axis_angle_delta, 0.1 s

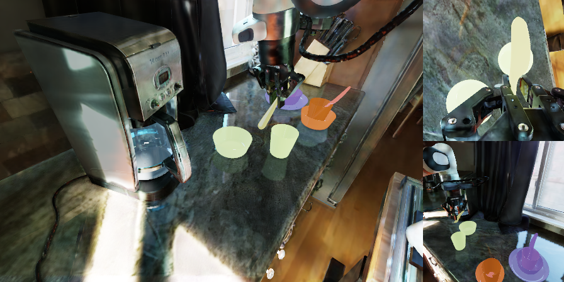R 450 55 181, -10 -26 -96, -98 22 4, 17. Camera 256 535 420, 52 -60 -61, -75 -66 1

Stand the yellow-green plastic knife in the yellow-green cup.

position: -1.9 -3.0 2.3; rotation: -0.99 0.12 -0.10 16.2; gripper: 0.0
